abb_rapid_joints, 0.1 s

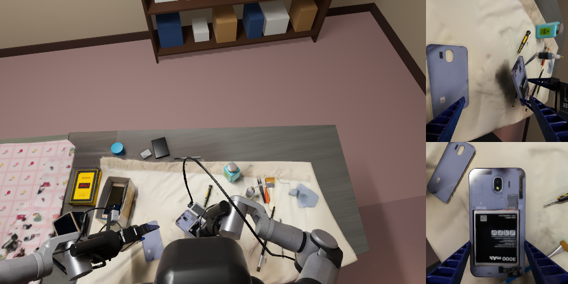R joints -39 -37 48 -116 -52 78 -69, 287 -10 75, 9 44 -89, 73 -64 -24, 76. L joints -59 95 -99 -127 51 0 -1, 288 179 127, 37 -60 -71, 23 -68 69, 95. Camera 43 -43 1219, 48 -3 -87, -7 -100 -1
T_ROB_R: MoveAbsJ [-39.5,-37.1,48.3,-115.8,-52.4,77.7,-69.2], vmax, fine, tool0;
T_ROB_R: g_MoveTo 76.5;
T_ROB_L: MoveAbsJ [-59.2,94.7,-98.5,-127.1,51.4,-0.2,-1.4], vmax, fine, tool0;
T_ROB_L: g_MoveTo 94.8;

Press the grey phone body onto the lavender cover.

T_ROB_R: MoveAbsJ [-35.6,-38.4,39.2,-112.2,-64.5,72.1,-69.4], vmax, fine, tool0;
T_ROB_R: g_MoveTo 62.8;
T_ROB_L: MoveAbsJ [-75.1,89.6,-117.4,-111.2,27.1,-26.5,-33.7], vmax, fine, tool0;
T_ROB_L: g_MoveTo 95.5;
